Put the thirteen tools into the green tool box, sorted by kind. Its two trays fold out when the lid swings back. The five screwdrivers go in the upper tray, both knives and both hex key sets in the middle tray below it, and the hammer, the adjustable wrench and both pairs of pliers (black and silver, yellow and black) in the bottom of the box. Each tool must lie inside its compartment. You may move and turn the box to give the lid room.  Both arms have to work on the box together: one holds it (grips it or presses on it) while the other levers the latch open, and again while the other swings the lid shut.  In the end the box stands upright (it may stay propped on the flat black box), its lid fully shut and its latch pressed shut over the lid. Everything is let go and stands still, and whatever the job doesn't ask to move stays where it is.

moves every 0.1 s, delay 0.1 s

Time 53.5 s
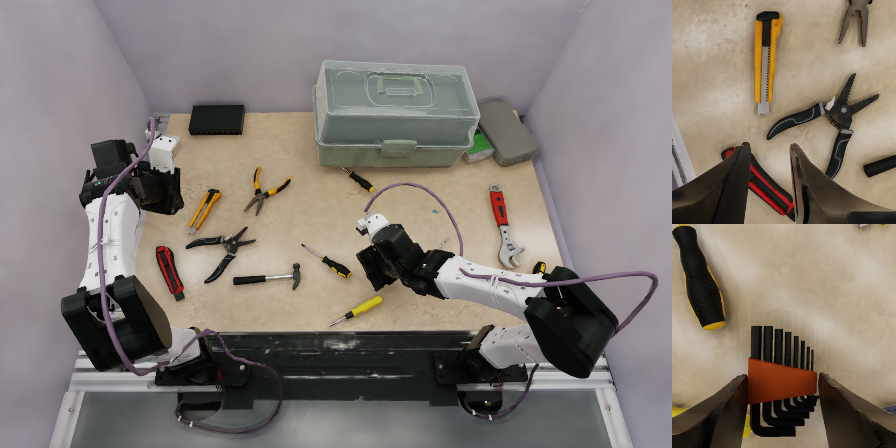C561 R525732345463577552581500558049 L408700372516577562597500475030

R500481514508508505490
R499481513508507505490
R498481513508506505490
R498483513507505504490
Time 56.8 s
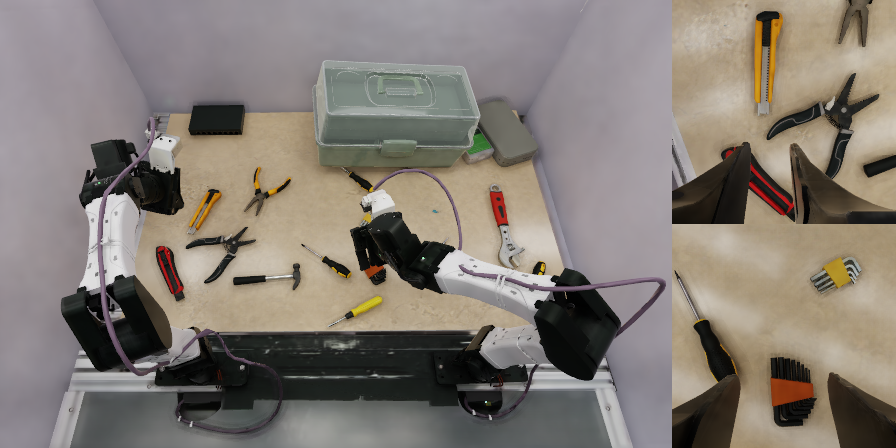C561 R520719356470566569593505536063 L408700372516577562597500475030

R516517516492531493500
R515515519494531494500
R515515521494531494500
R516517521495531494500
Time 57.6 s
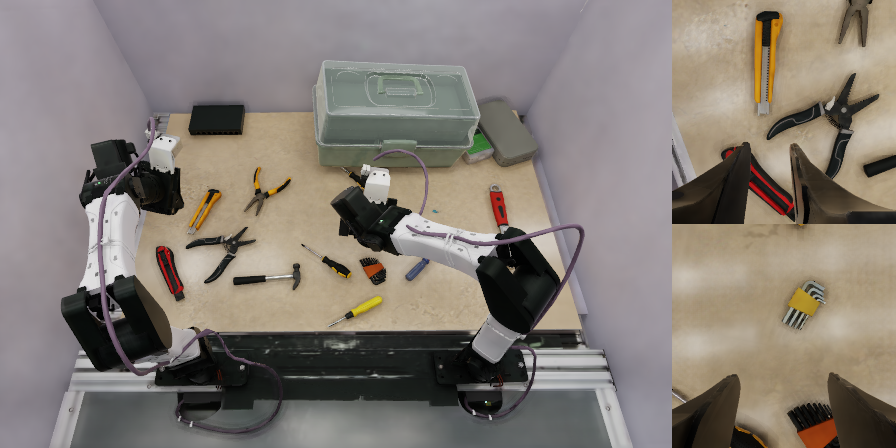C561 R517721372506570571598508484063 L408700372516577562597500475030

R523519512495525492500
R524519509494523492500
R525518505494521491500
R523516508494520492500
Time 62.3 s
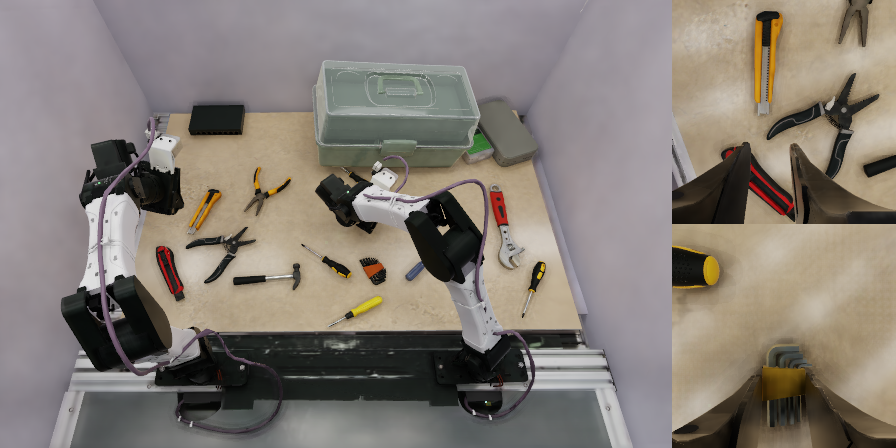C561 R524742387542571556579502439030 L408700372516577562597500475030

R499506496498499500471
R499506496498499500471
R500486495
R502466494
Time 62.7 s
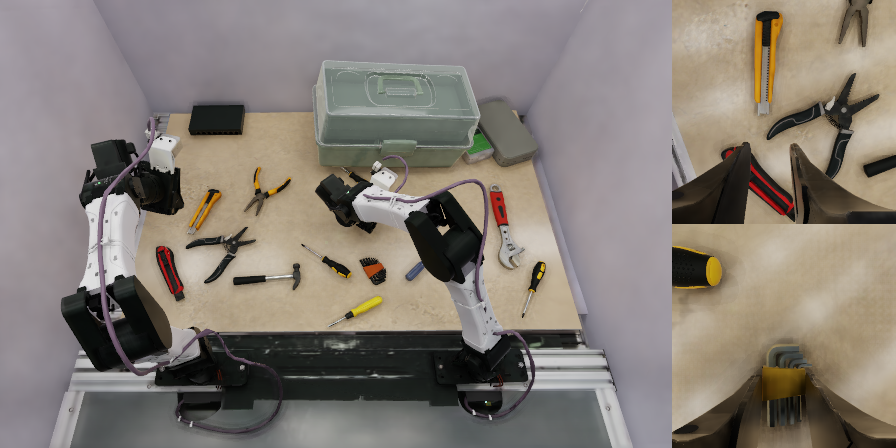C561 R524742387542571557580502440030 L408700372516577562597500475030

R515448488498494501490
R526431484499490501490
R523433489502491503490
R530427493505490504490
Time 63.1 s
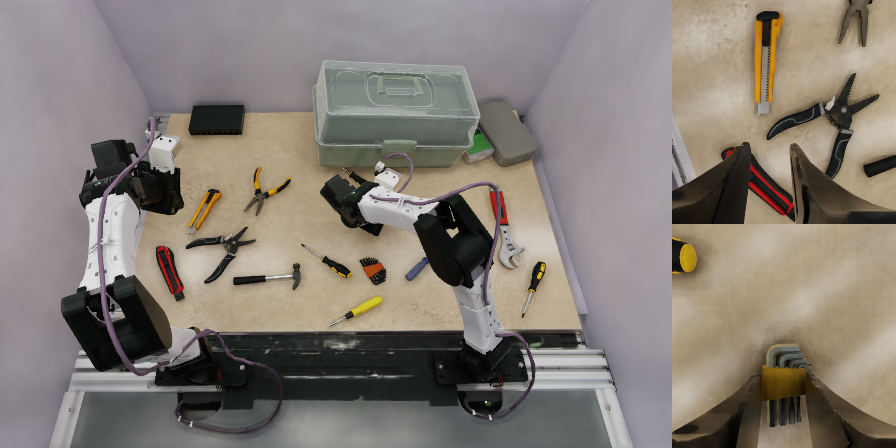C561 R530734381539573555584496445030 L408700372516577562597500475030

R536434492506487504490
R544450484503485502490
R544452487505484503490
R536454493507484504490
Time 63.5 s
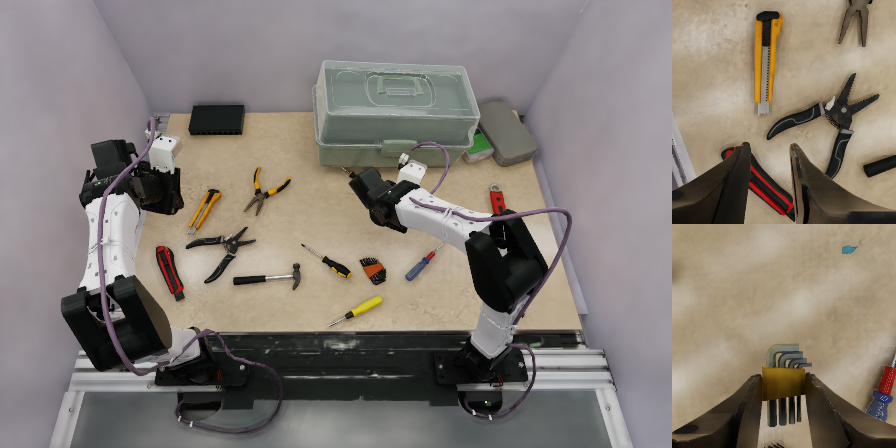C561 R544722375533574558589496455030 L408700372516577562597500475030

R521465499507487504490
R521475498506487503490
R524482496507486503490
R533486491506485503490
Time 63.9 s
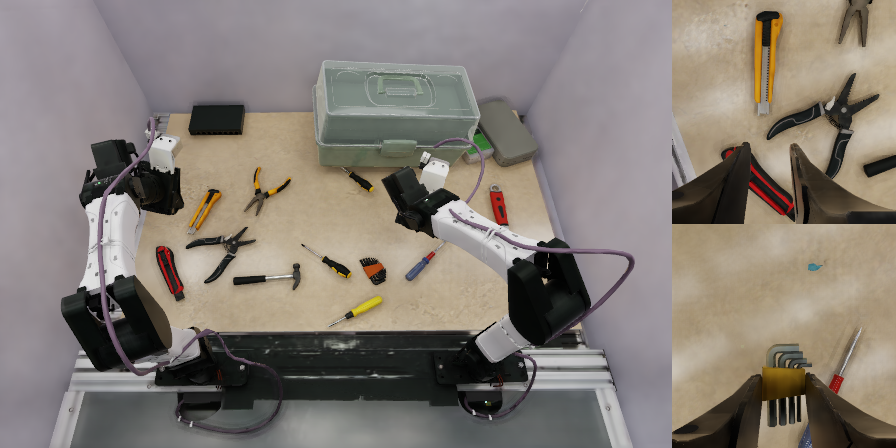C561 R553719371525575561594497466030 L408700372516577562597500475030

R525480497508488504490
R520480502510487505490
R519488502510486504490
R527498495508485503490
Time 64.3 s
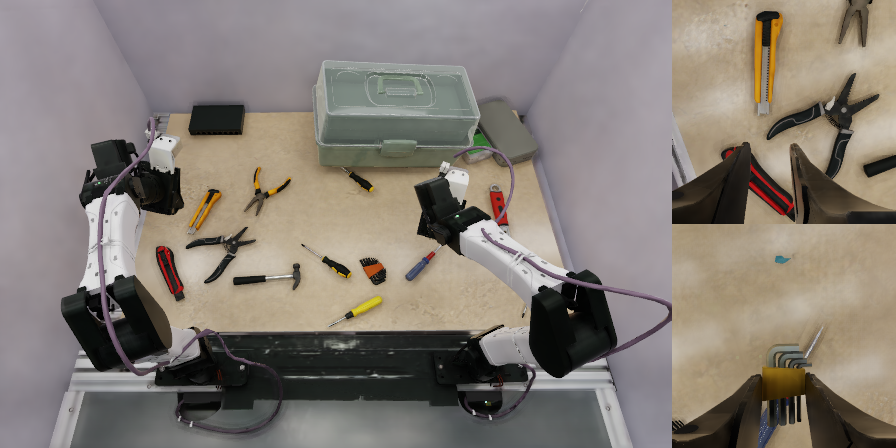C561 R563720366518576563597497476030 L408700372516577562597500475030

R520492499508488503490
R518490503510487503490
R517491505511486503490
R524497500510486503490
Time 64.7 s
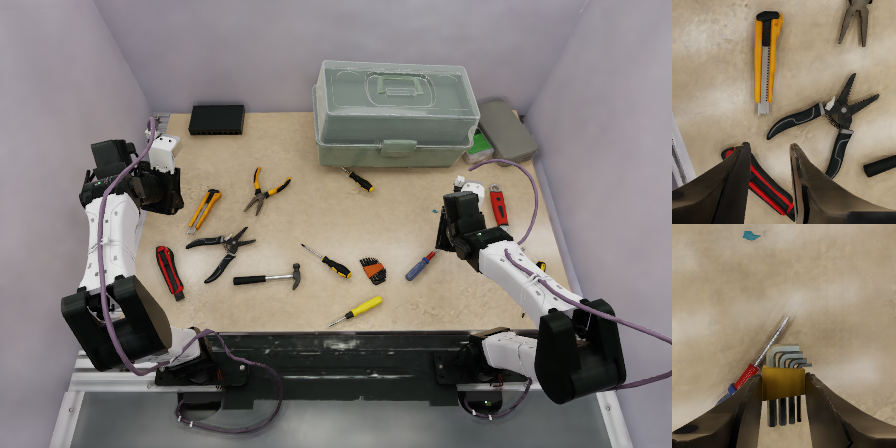C561 R573726360512577563599498484030 L408700372516577562597500475030

R519493502510488502490
R514487506511488502490
R510484509512488501490
R512484508511490501490
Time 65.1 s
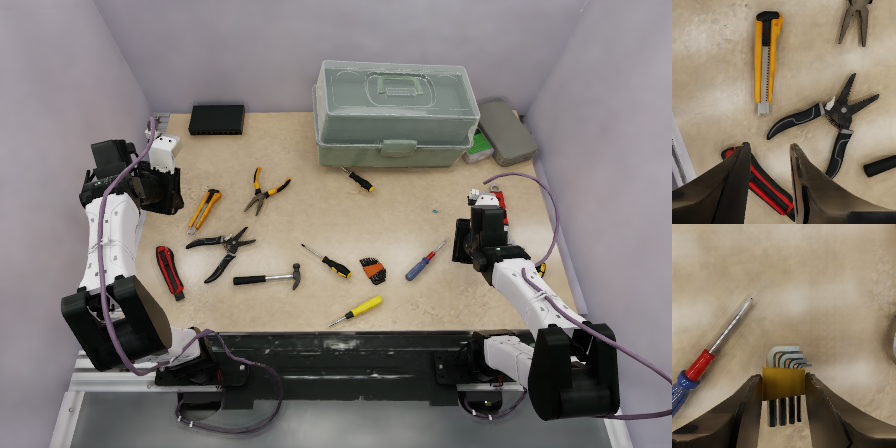C561 R581730356506577563600499492030 L408700372516577562597500475030

R511484508510492501490
R508484509510492501490
R506484510510493501490
R506484510510494500490
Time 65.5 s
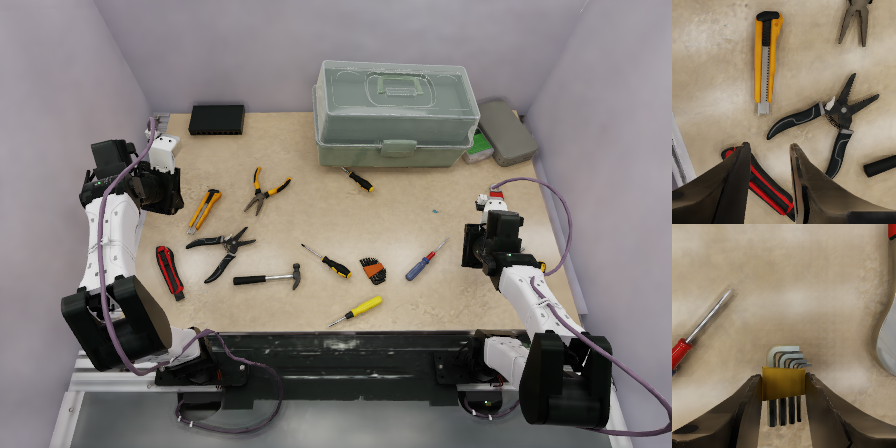C561 R585731354503578563600499496030 L408700372516577562597500475030

R506482511510494500490
R506482511511495500490
R507482511511495500490
R504482511510496500490
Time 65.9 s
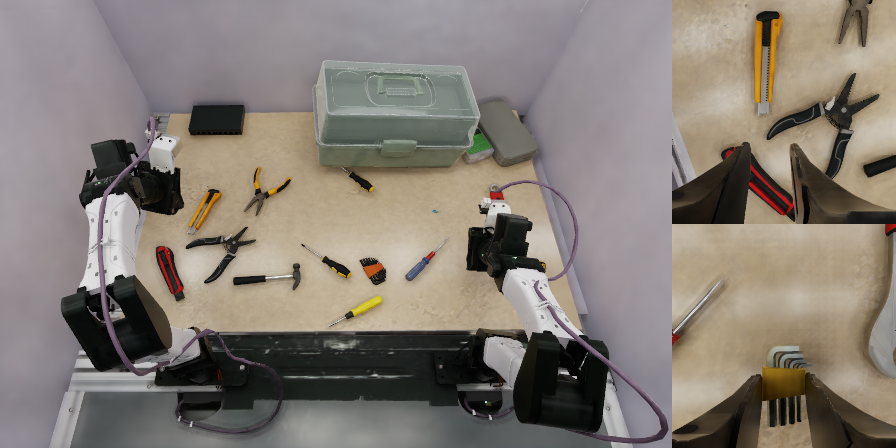C561 R587732352501577563600499499030 L408700372516577562597500475030

R502481513510497500490
R500480515510497500490
R500480515510498500490
R500480514510498500490
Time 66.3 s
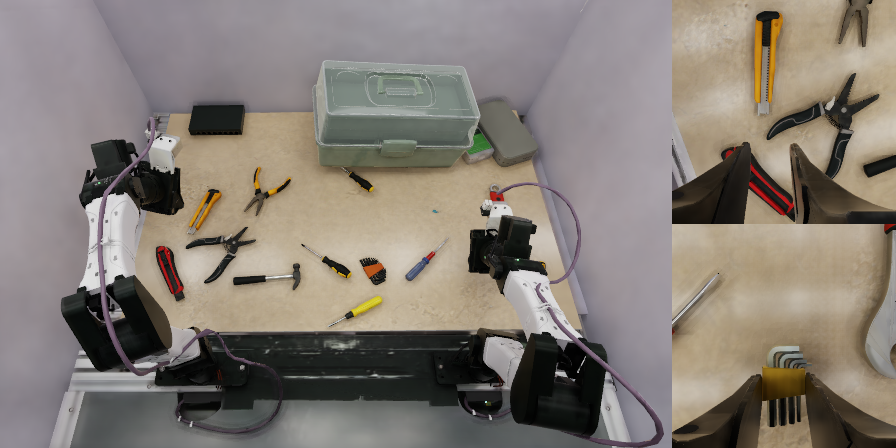C561 R588732352500577563600499501030 L408700372516577562597500475030

R501480514510499500490
R501482514509499500490
R501486511507500500490
R501491508504500500490
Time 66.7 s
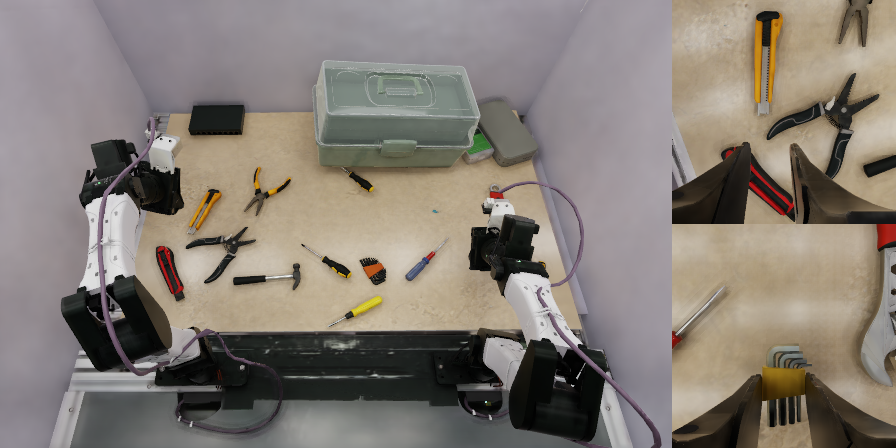C561 R588729354499573568600500502030 L408700372516577562597500475030

R501493506
R501494504
R501495503
R501498502
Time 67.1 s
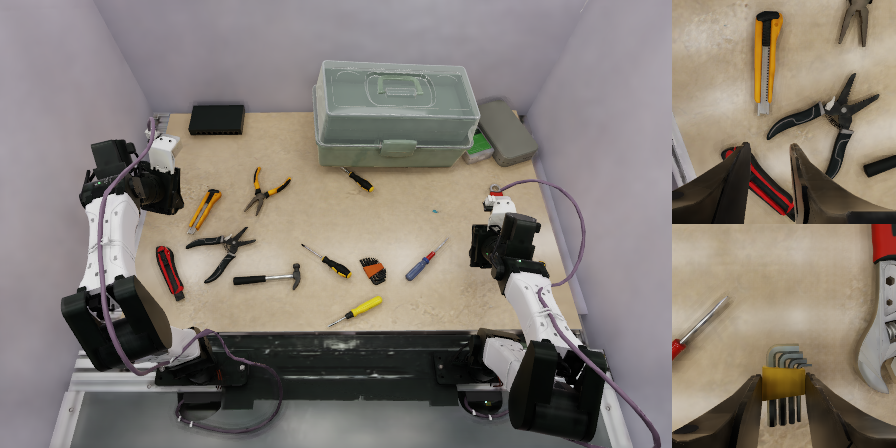C561 R588728356499572570600499502030 L408700372516577562597500475030

R500500500
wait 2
R500515500
R500530500
R500541500
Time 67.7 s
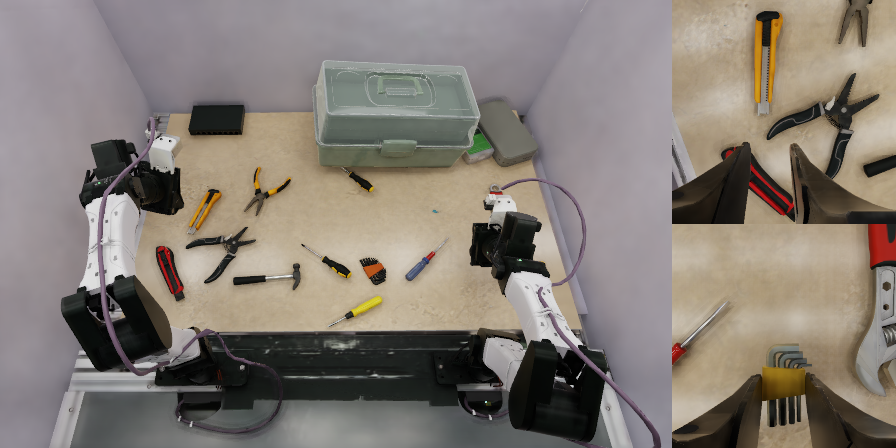C561 R588728358499570572600499502030 L408700372516577562597500475030

R499547495
R499538496
R500520500502500500515
R500510501502500499515
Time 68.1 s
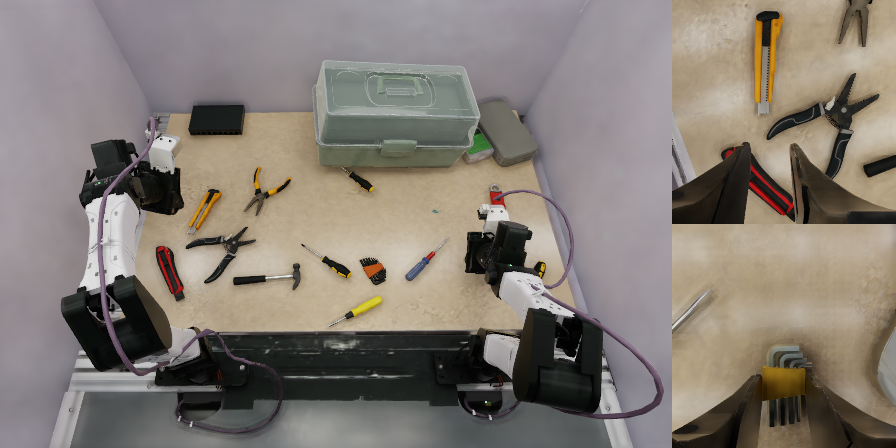C561 R588740356499572569600500502030 L408700372516577562597500475030

R499506499501500500514
R498507494
R497491491497500501500
R497474489496500501500
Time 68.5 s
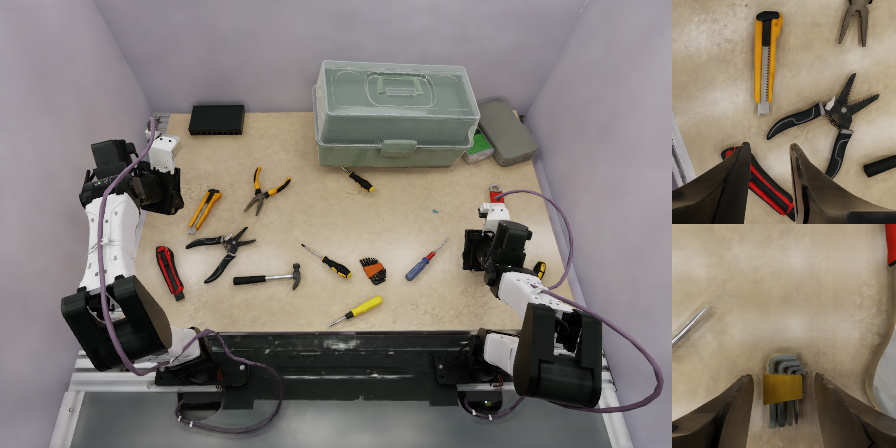C561 R588738358500569572600499502043 L408700372516577562597500475030

R490458496497497501500
R483451503498495501500
R468465508496490501500
R457478511493487502500
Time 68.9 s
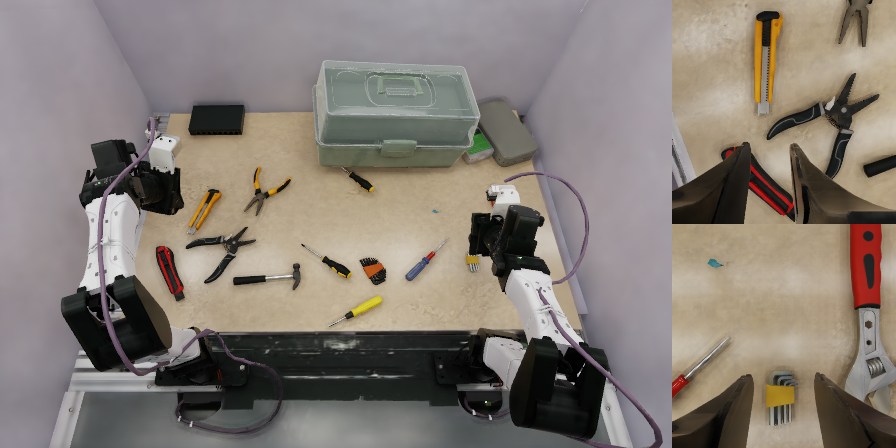C561 R586718365497562579600497506043 L408700372516577562597500475030

R456490513494487501506
R462496515495490500506
R467500516497491499505
R467503519499491498500
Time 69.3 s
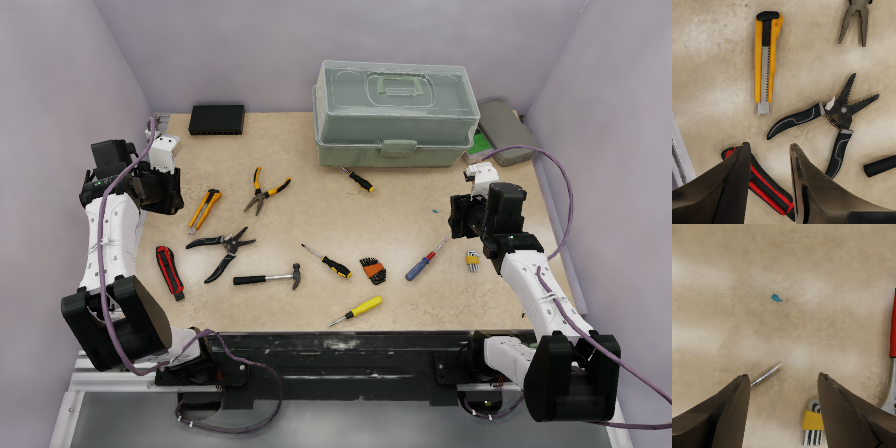C561 R572712371484562577597498522048 L408700372516577562597500475030

R466502524502491498500
R465502527504491497500
R464503529506491497506
R464504531507490496506
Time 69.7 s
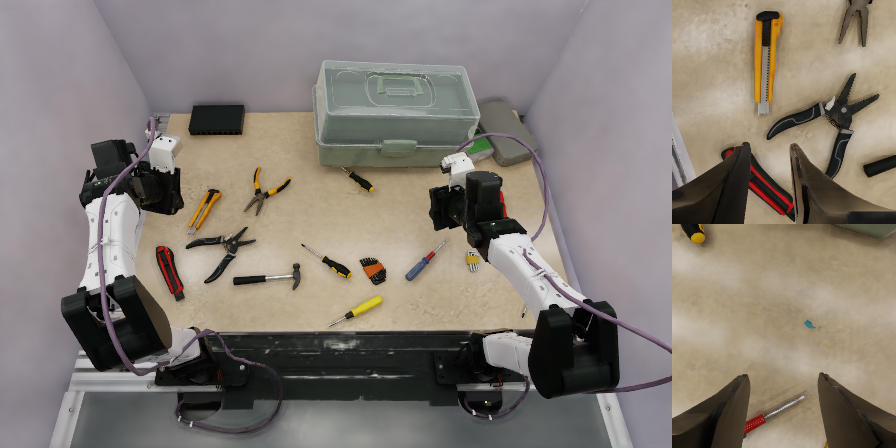C561 R560712378476561576594497533050 L408700372516577562597500475030

R464506532508490496500
R465508532508490495500
R465509532509490495500
R465510532509489494500
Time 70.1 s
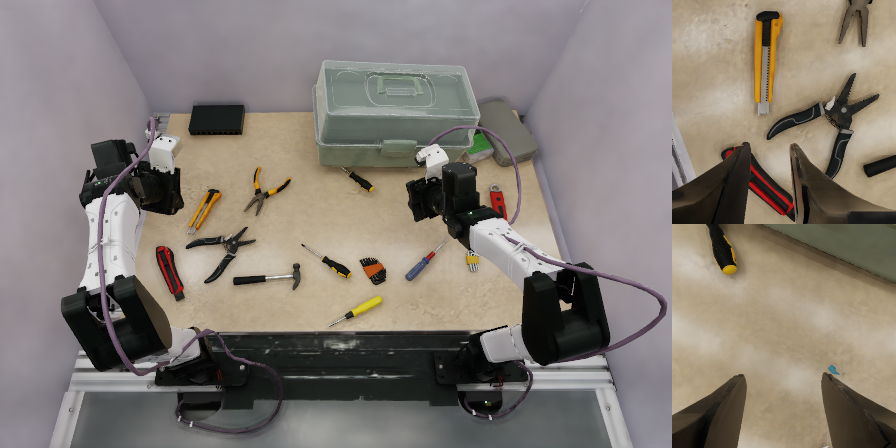C561 R549715387468557576590492543053 L408700372516577562597500475030

R464511533509489494500
R464512533509489494500
R464512532510488494500
R465512532510488493500
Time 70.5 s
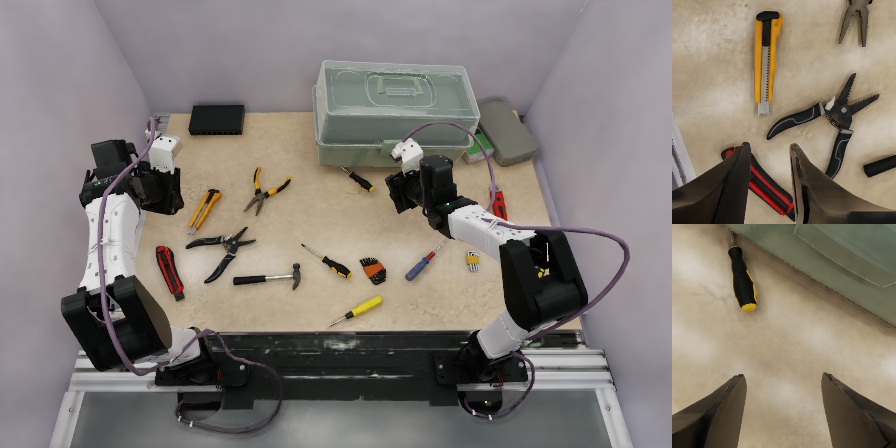C561 R538718396462553576584485552053 L408700372516577562597500475030

R465512532510488492500
R466511530509488493500
R473509521507490494500
R478508516505491494500
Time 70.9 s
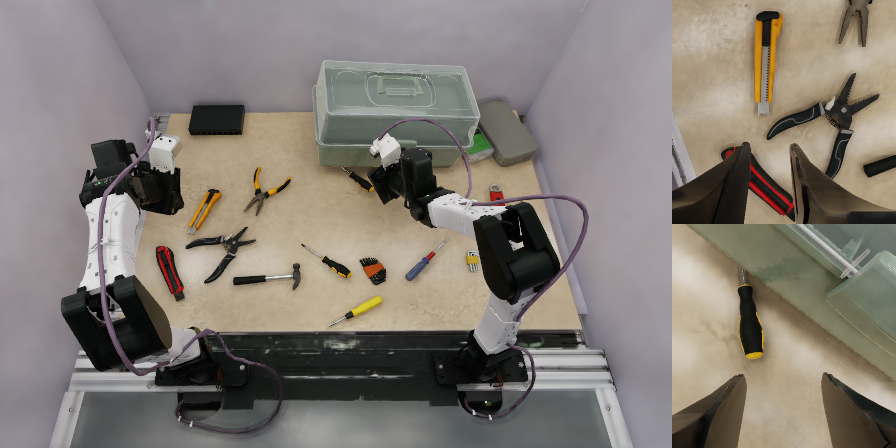C561 R529721406457549576577476559053 L408700372516577562597500475030

R480508513504492495500
R480508513503492495500
R481511510502493495500
R483512506501493495500
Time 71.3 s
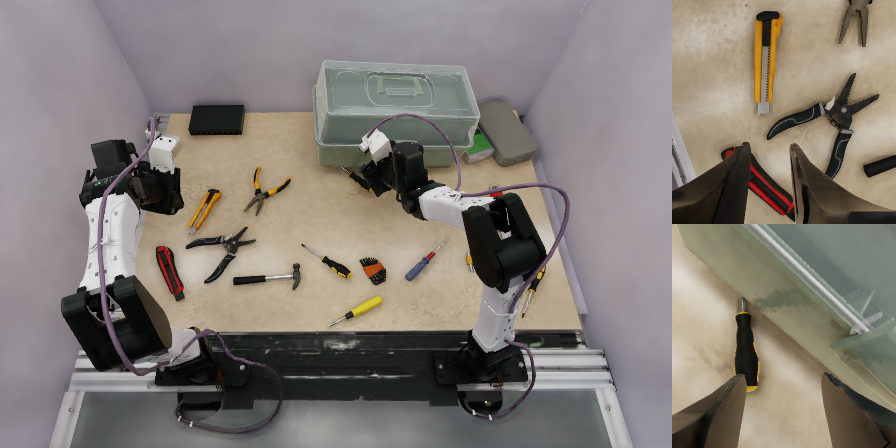C561 R525721412455546576573470561053 L408700372516577562597500475030

R485512503501494496500
R487512502500494497500
R488510503500495497500
R487508505501495497500
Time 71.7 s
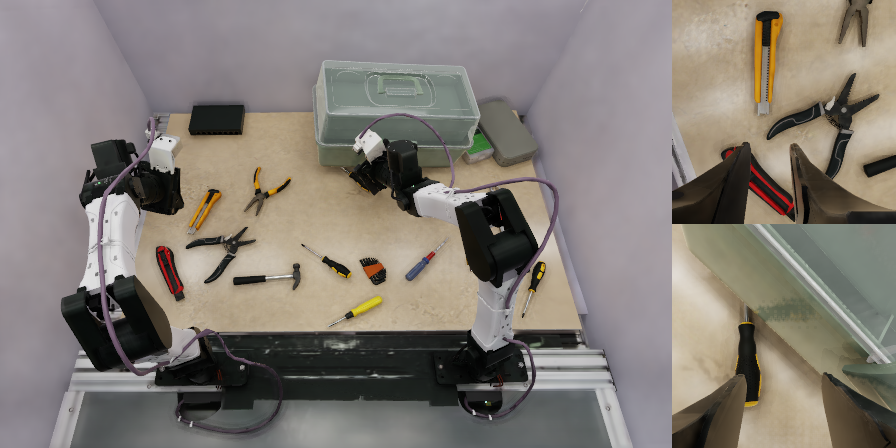C561 R522722414453546575570468564053 L408700372516577562597500475030

R488509504501495497500
R491510501500496497500
R493511498499497497500
R494511496499498498500
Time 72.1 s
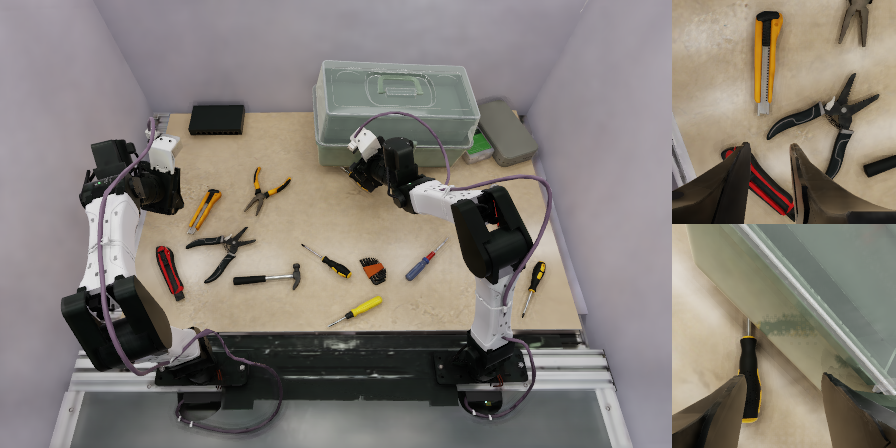C561 R520722415451545574567466565053 L408700372516577562597500475030

R494510496
R494510496
R495510497
R497510497
R498508498
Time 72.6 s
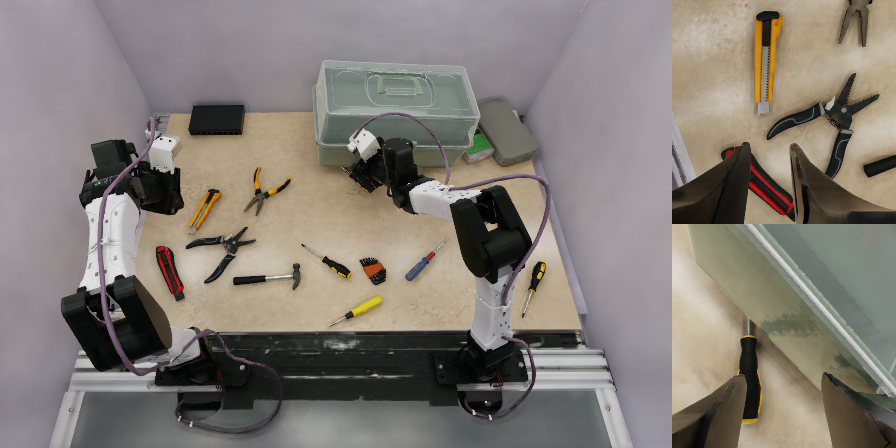C561 R520723415451546574567465566053 L408700372516577562597500475030

R498504498
R499502499
R501501499
hold
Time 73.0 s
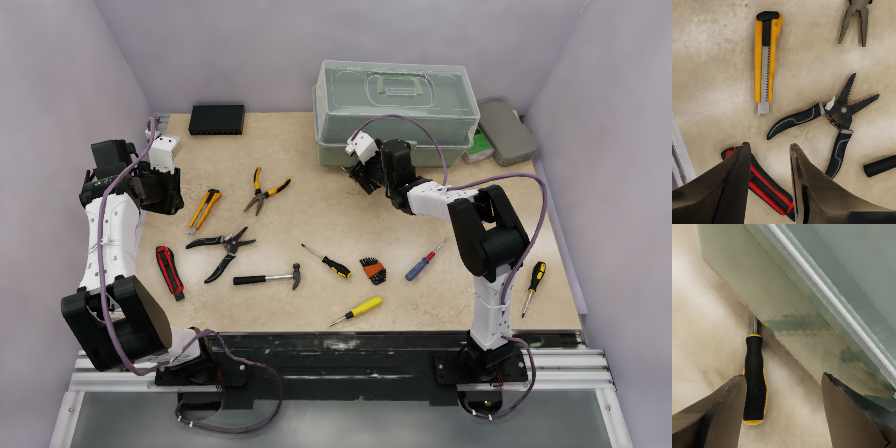C561 R519724415451546574566465566053 L408700372516577562597500475030

R502501499
R502502499
R501502499
R501501499
R501501499
R501501499
R501501499
R498516497499499500500
R496530496499498500500
R496539496
R497542496
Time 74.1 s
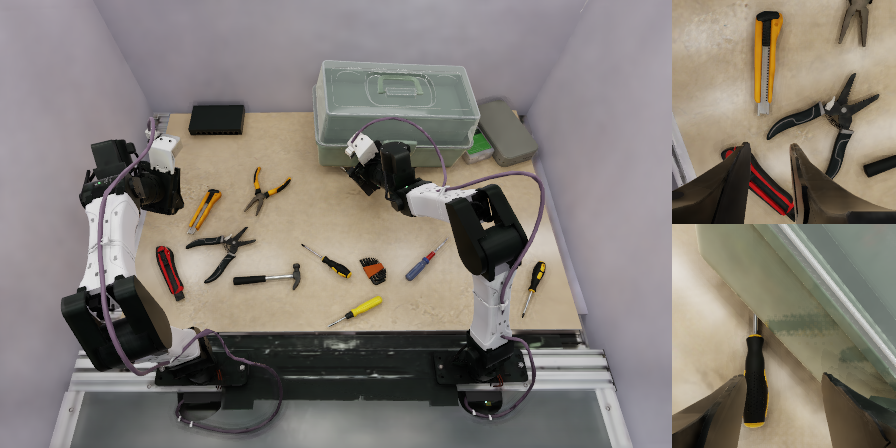C561 R519730414451547573566465567053 L408700372516577562597500475030

R497533498
R496522501
R496513503503499502500
R496511502503499501500
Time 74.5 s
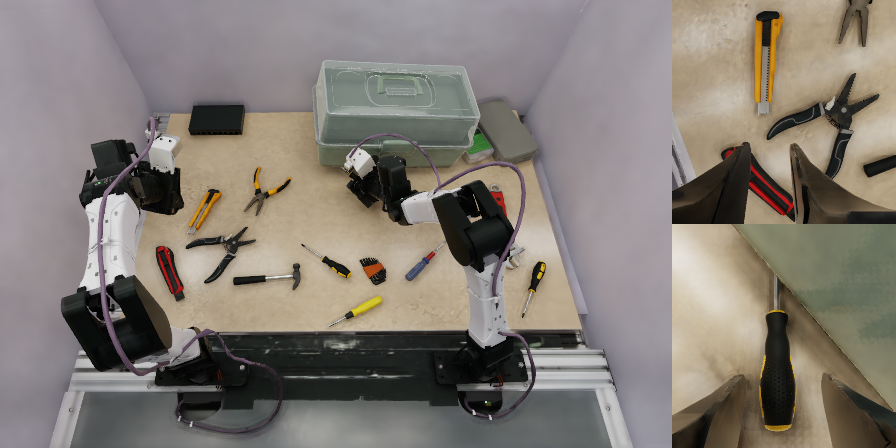C561 R519739414451548573566466567053 L408700372516577562597500475030

R497510499
R498510497
R500510496
R500510496
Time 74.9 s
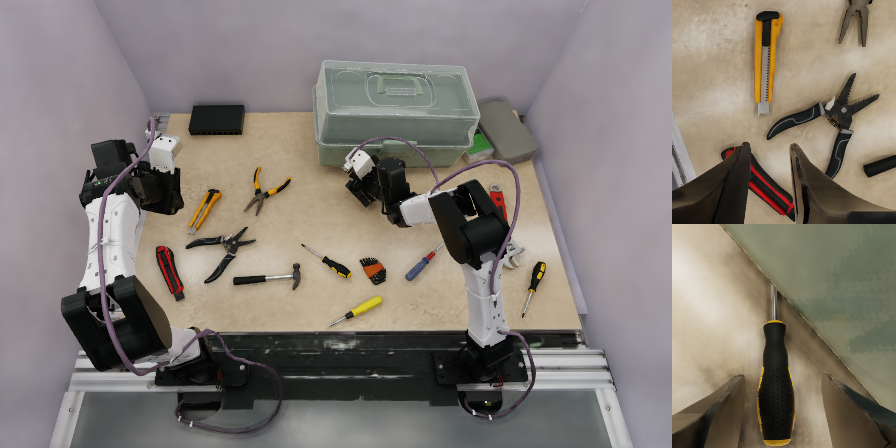C561 R518739415450545574566465566053 L408700372516577562597500475030

R501511495497499499460
R501510495497499499460
R501509496497499499460
R500506497498499499474
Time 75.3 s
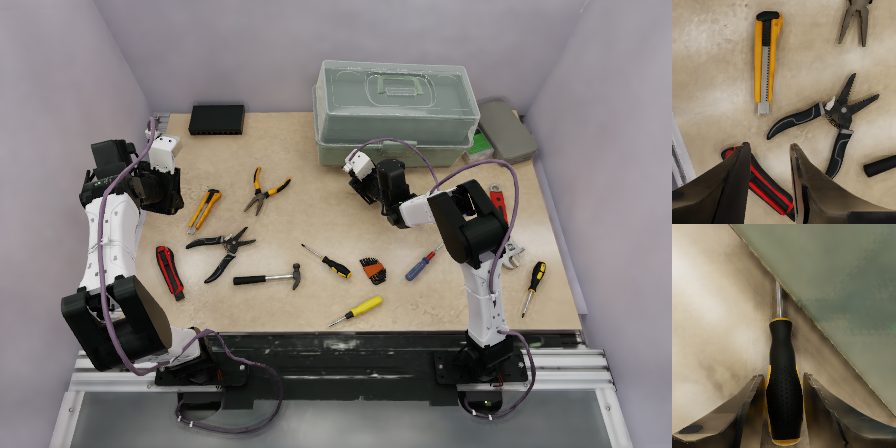C561 R518740415450545574566464566027 L408700372516577562597500475030

R500506497498499499474
R500506497498499500474
R500501492
R500497487
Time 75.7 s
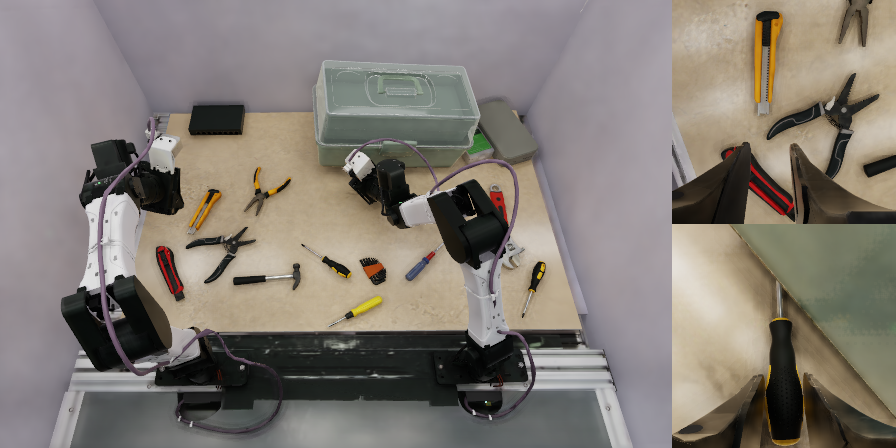C561 R518740415450545574565464567027 L408700372516577562597500475030

R500496477
R500496469497500499490
R500496462496500499490
R500495463496501500490
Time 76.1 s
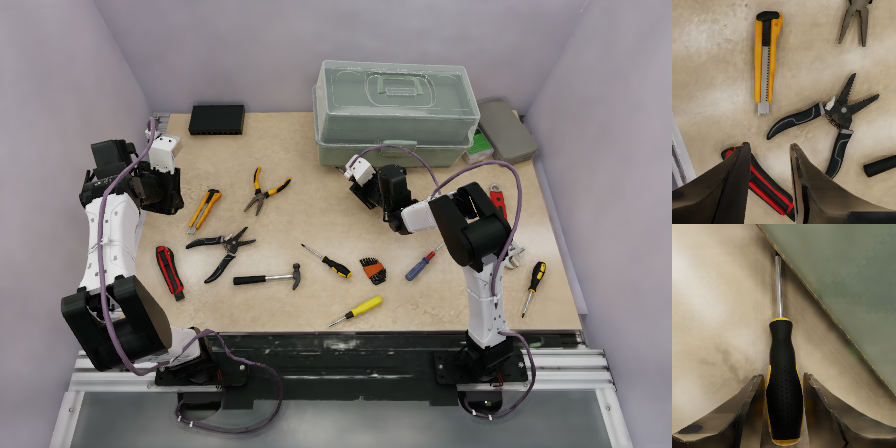C561 R518740408449545573564463568027 L408700372516577562597500475030

R501492463497502501490
R502490464497502501490
R499471464498501501490
R496453465498500501490
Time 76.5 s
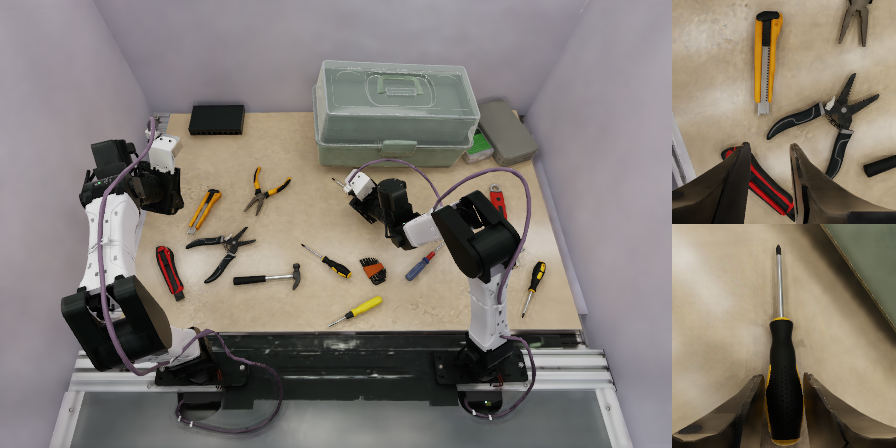C561 R518740396448548571562464570027 L408700372516577562597500475030

R489438460498496501490
R482425459500492502490
R476426454501489502490
R474436447499487501490
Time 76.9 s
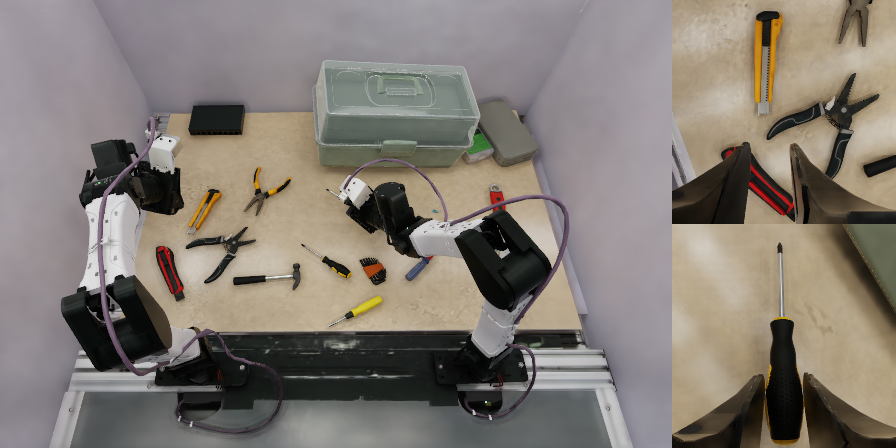C561 R513725382443551564555466576027 L408700372516577562597500475030

R475454448498487500490
R477465453498487500490
R479469459499488501490
R484471473501492503490
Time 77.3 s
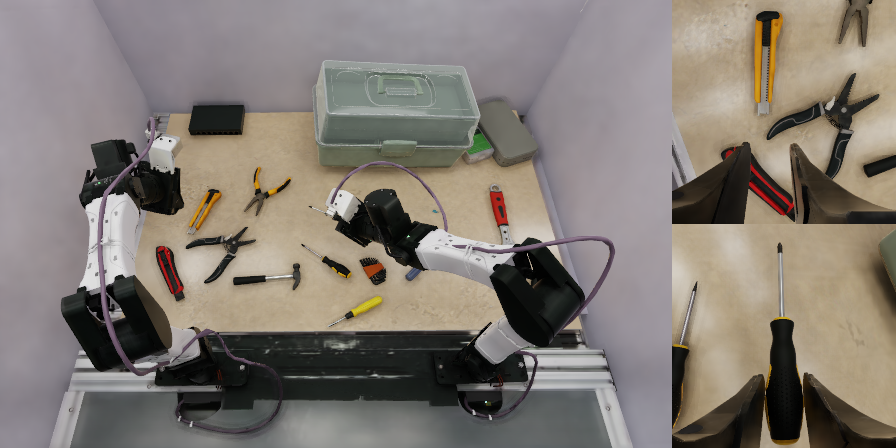C561 R505719365436557551541469586027 L408700372516577562597500475030

R482472473502491504490
R479473472503490506490
R474476466503488507490
R478476472504490507490
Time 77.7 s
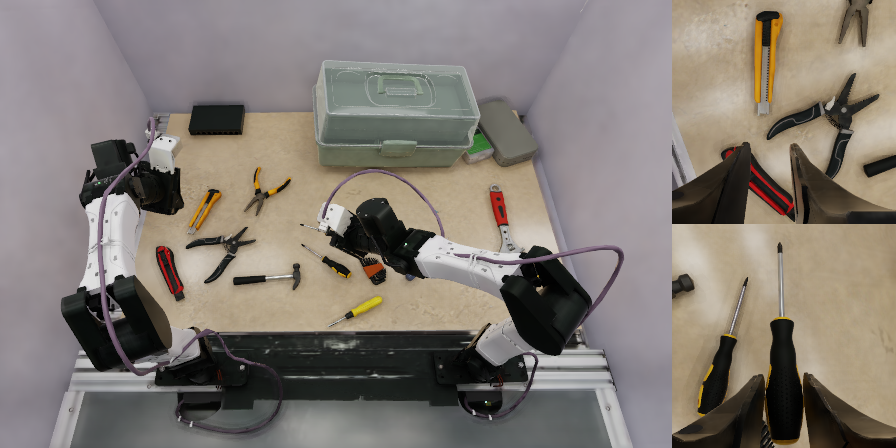C561 R501718356432559543531471590027 L408700372516577562597500475030

R479482472504490507490
R478485473504490508490
R475488469504488509490
R476483477505490510490
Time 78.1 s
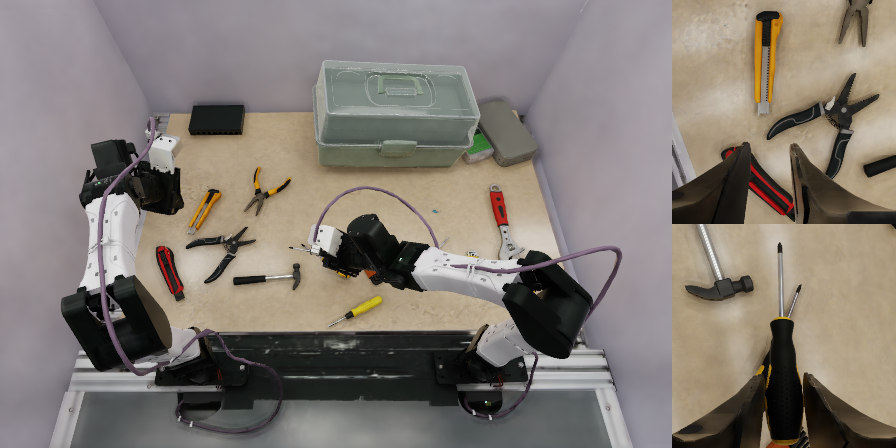C561 R497722344429562533520473594027 L408700372516577562597500475030

R473482478507490512490
R472485478507490513490
R471490474507489513490
R473489479507491512490
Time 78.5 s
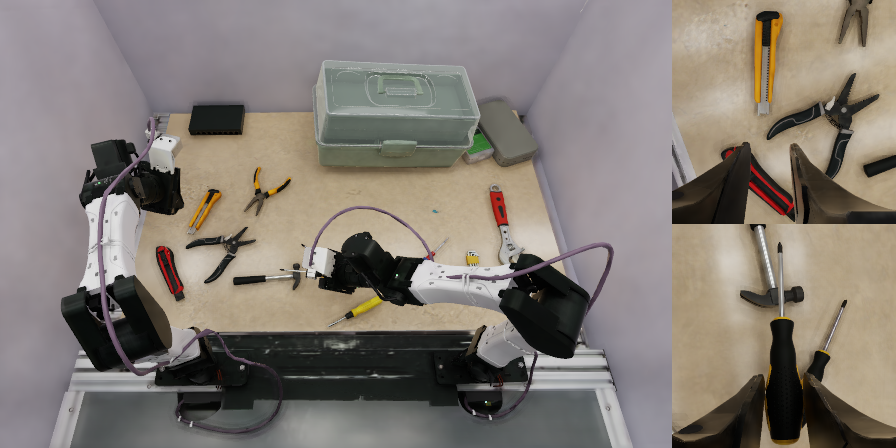C561 R492725334424560525510473596027 L408700372516577562597500475030

R474487483507492512490
R476483488507494513490
R477482488507494513490
R479482491507495512490
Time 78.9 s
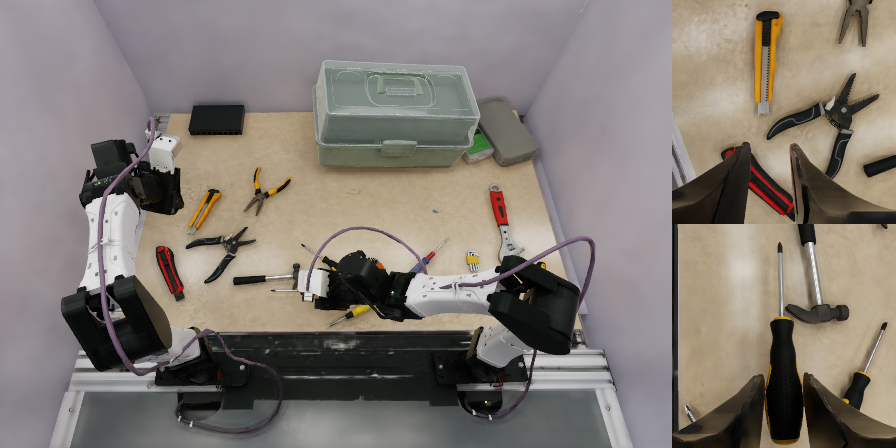C561 R489729327420557519503471596027 L408700372516577562597500475030

R480481492506495511490
R482480496506497511490
R484480498506498511490
R485481498506498510490
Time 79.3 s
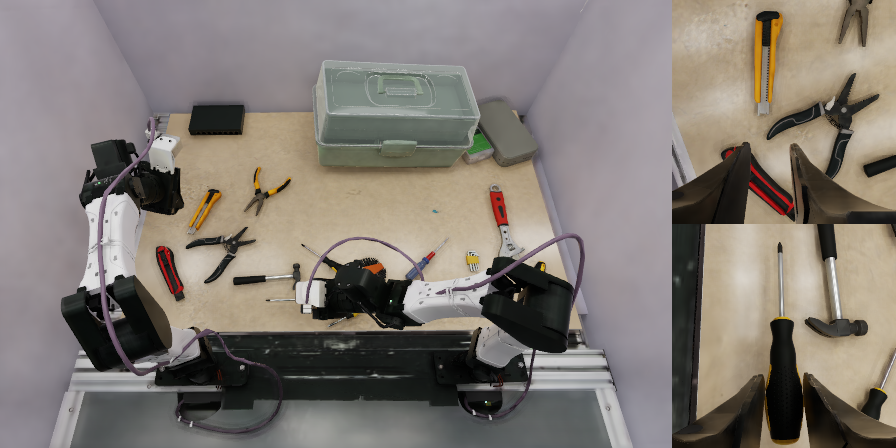C561 R486730323418555516499470595027 L408700372516577562597500475030

R485481498505498510490
R485481499505498510490
R486480501505499510490
R487480502505499509490
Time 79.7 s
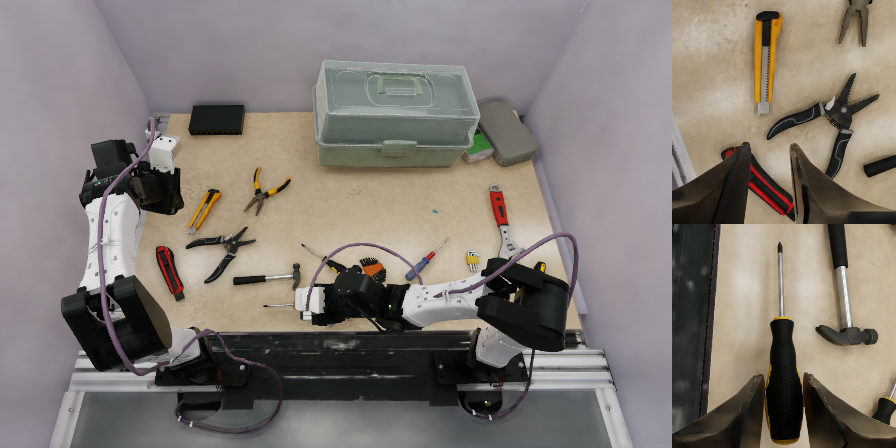C561 R485731321417554515497469595027 L408700372516577562597500475030

R488479504504500509490
R488478505504500509490
R489479505504501508490
R489479505504501508490
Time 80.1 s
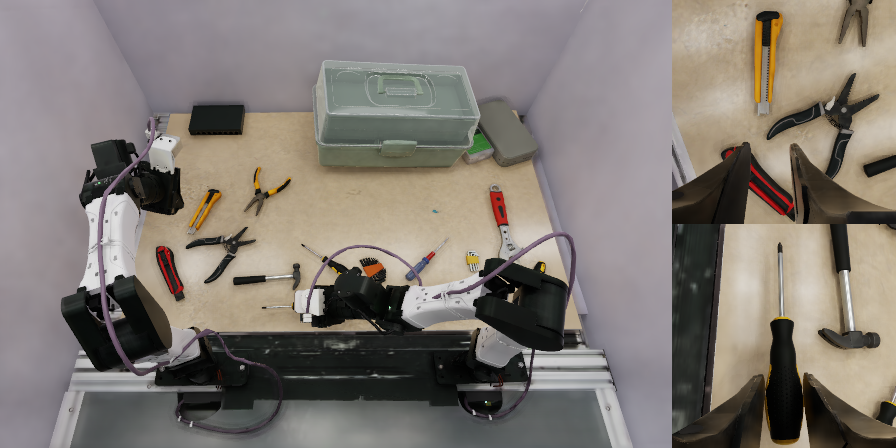C561 R485730320416553514496468595027 L408700372516577562597500475030

R490481505504501507490
R492483505503501506490
R494486504502501505490
R496488503502501503490
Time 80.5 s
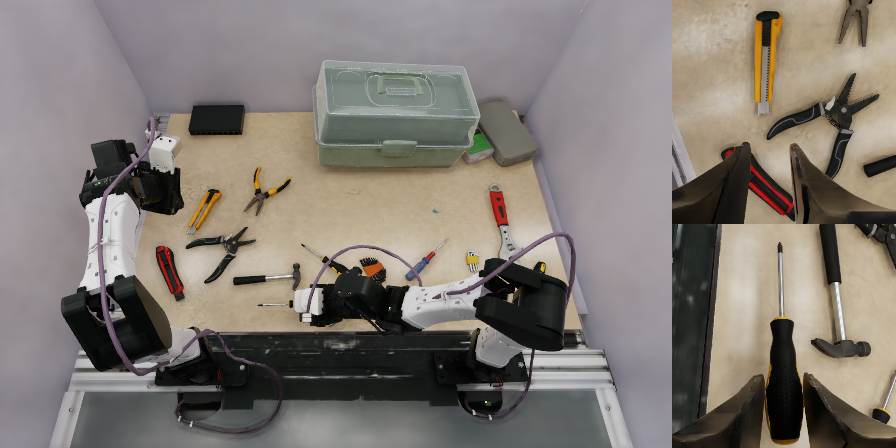C561 R483728321414549515498466594027 L408700372516577562597500475030

R497490503
R498492502
R498494501
R498497500
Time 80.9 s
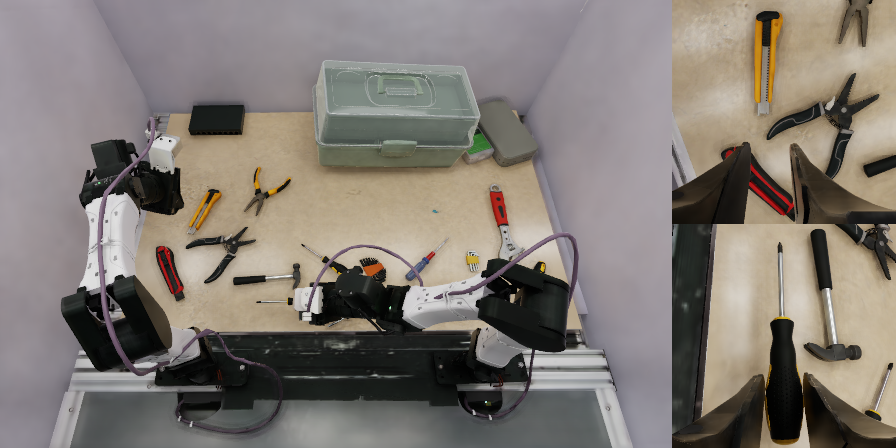C561 R482726322413547517499465594027 L408700372516577562597500475030

hold
hold
R501502499
R501502499
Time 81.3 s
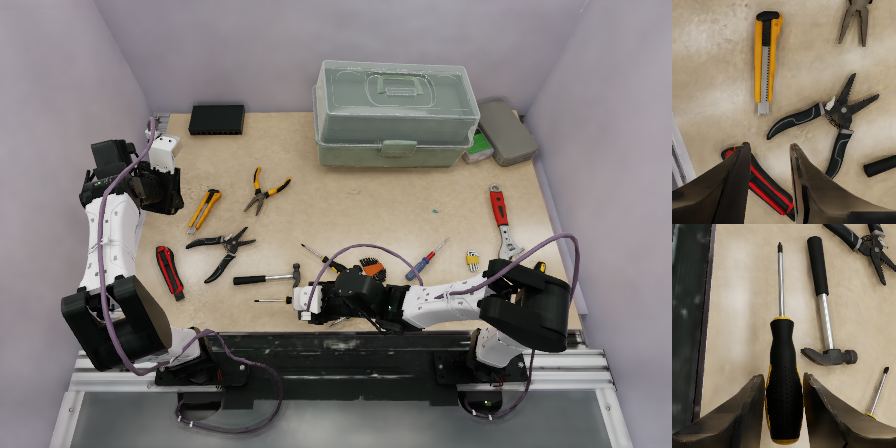C561 R482725321413546517499465594027 L408700372516577562597500475030

R501502500
R501502500
R501502500
R501502500
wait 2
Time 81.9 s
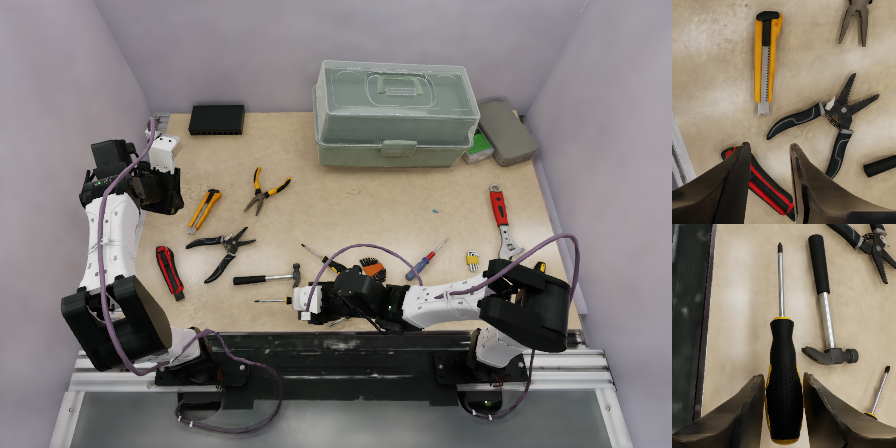C561 R482726321413547517499465594027 L408700372516577562597500475030

hold
R500516500
R500531500
R500541501
R503546499
R504538499
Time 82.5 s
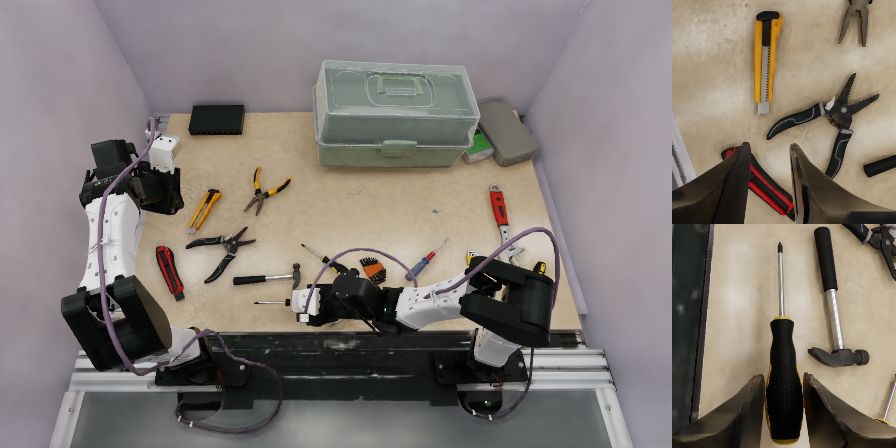C561 R482735322415549516498466594027 L408700372516577562597500475030

R501518500501500503515
R500507500501500504515
R502503499500500503514
R504506498
